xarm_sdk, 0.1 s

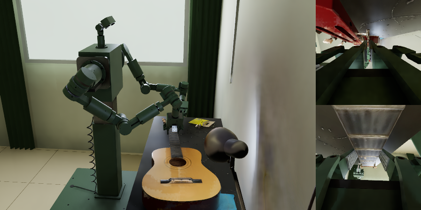R 431 -50 85, -9 64 -77, -99 -14 0, 51. L 469 166 84, -1 -98 -18, 100 -1 -3, 5. Camera 522 -1773 891, -10 93 -34, 99 11 0
right.set_servo_cartesian([430.7, -50.1, 85.4, 179.8, 40.1, -81.9])
right.set_gripper_position(513)
left.set_servo_cartesian([469.4, 165.9, 84.2, -169.5, 79.3, 99.9])
left.set_gripper_position(45)

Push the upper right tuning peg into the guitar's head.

right.set_servo_cartesian([430.5, -50.1, 85.4, 179.8, 40.1, -81.9])
right.set_gripper_position(442)
left.set_servo_cartesian([459.6, 164.8, 84.4, -167.5, 78.7, 101.8])
left.set_gripper_position(0)
